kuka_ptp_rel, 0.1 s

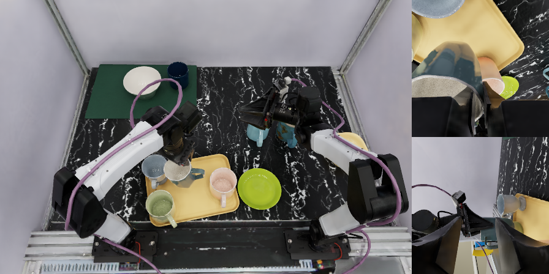R joints 12 88 50 24 -52 74, 345 -73 240, 42 90 -14, 3 -17 -99, 47. L joints -41 86 79 -76 -8 -100, 213 109 174, 19 2 -98, 85 -50 16, 8. Camera -164 53 958, 51 -1 -86, -1 -100 0

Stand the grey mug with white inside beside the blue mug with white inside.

R: PTP_REL {A1 0.25, A2 0.79, A3 0.57, A4 2.47, A5 -0.31, A6 2.47}
R: GRIP(47.7)
L: PTP_REL {A1 2.37, A2 -1.09, A3 -1.06, A4 5.04, A5 2.87, A6 3.71}
L: GRIP(0.0)
